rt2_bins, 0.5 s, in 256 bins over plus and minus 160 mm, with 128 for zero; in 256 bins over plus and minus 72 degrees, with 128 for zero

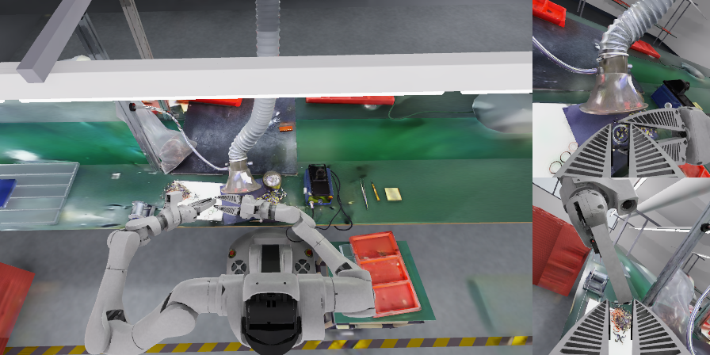R 434 231 183, 24 96 -12, 86 -15 48, 30. L 433 256 195, 60 -62 -51, -41 -78 47, 21. Camera -120 -1 1306, 52 1 -86, 0 -100 -2

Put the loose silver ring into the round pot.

0 129 133 128 128 128 128 192 128 128 128 128 128 128 217
